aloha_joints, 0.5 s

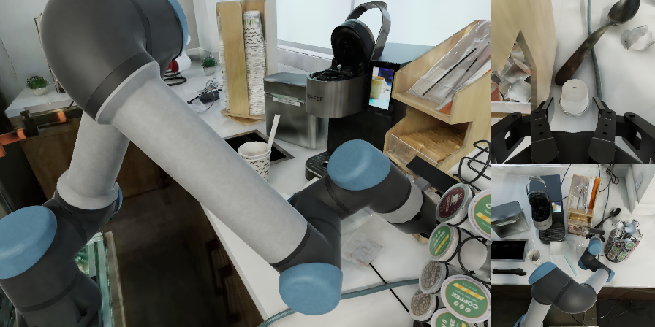R joints -219 -56 104 -180 -71 -20, 699 -296 55, 69 -15 -71, -21 -98 0, 47. Camera 208 -551 488, 34 81 -48, 90 -42 -8
[-3.827, -0.978, 1.823, -3.139, -1.242, -0.347, 0.55]

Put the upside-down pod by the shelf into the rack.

[-3.848, -0.911, 1.753, -3.099, -1.159, -0.452, 0.55]
